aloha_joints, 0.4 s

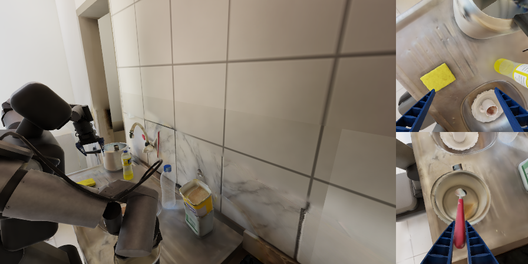R joints -68 -132 97 -102 28 -65 -23, 189 -441 174, 15 50 -86, 96 -28 0, 16. L joints -102 117 -92 -125 100 73 -2, 300 388 210, 20 7 -98, 87 -47 14, 98. Camera 16 -883 698, 66 69 -30, 73 -69 0
[-1.787, 2.038, -1.614, -2.175, 1.747, 1.274, -0.038, 0.97, -1.182, -2.306, 1.688, -1.774, 0.494, -1.141, -0.397, 0.16]

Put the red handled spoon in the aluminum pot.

[-1.787, 2.038, -1.614, -2.175, 1.747, 1.274, -0.038, 0.97, -1.180, -2.255, 1.763, -1.768, 0.476, -1.068, -0.448, 0.00]
